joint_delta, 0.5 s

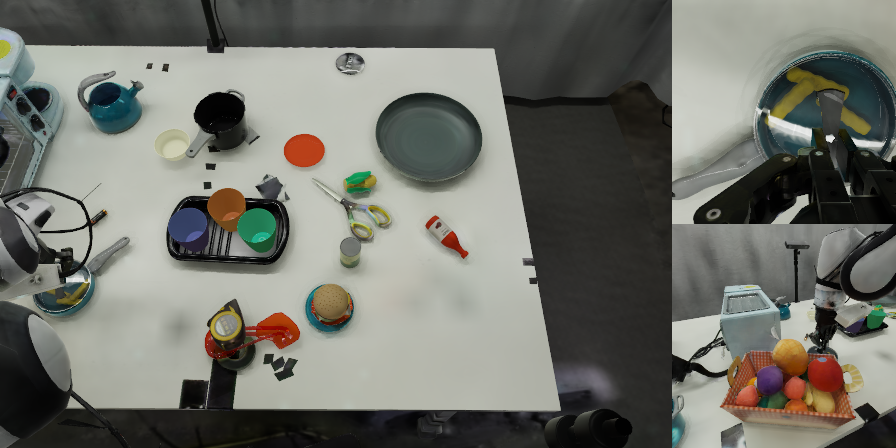R joints 7 40 8 -103 -8 145 20, 629 169 52, 0 3 -100, 0 100 3, 13. Camera 135 -248 974, 43 -14 -89, -31 -95 0

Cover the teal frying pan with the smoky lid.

R511504492507484495517537
